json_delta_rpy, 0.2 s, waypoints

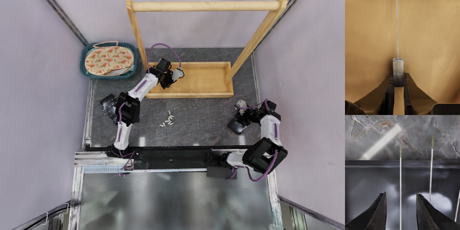R 270 -390 53, 27 41 -87, 83 -55 -1, 26. L 462 71 29, 20 -44 -88, -90 -43 1, 8. Camera 47 10 1004, 21 2 -98, 9 -100 0

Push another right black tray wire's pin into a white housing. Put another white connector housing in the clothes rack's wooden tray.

{"right": {"position": {"x": -0.2, "y": 0.1, "z": 0.0}, "grip": 0.32}, "left": {"position": {"x": -1.1, "y": 0.3, "z": -0.4}, "rotation": {"roll": 0.1, "pitch": 0.2, "yaw": 0.0}, "grip": 0.00}}
